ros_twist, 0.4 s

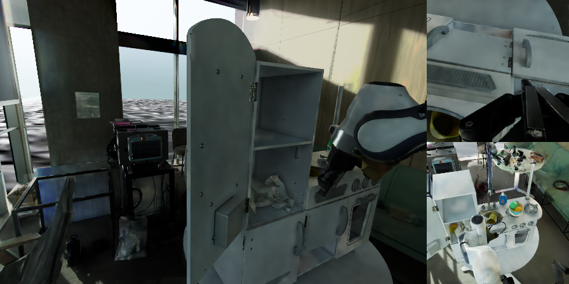R 431 -78 456, 35 -5 -94, -14 99 -10, 0. Camera 60 506 743, 86 -45 -22, -46 -89 3

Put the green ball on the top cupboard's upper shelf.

twist: {linear: {x: 0.028, y: -0.193, z: 0.185}, angular: {x: -0.35, y: 0.08, z: 0.51}}
gripper: {position: 0.040}
